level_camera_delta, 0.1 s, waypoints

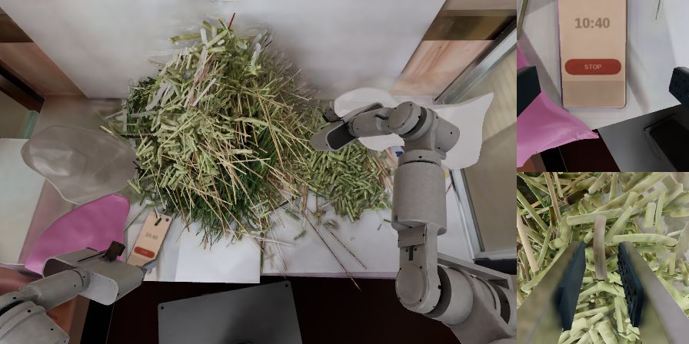R 156 681 376, -26 88 40, 84 0 54, 23. L -341 701 35, 10 96 28, 95 0 -31, 94. Base. Camera 776, -3 94 35, 100 3 0

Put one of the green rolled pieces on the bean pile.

R501489501500500501507 L500500501500500500500 B500500500
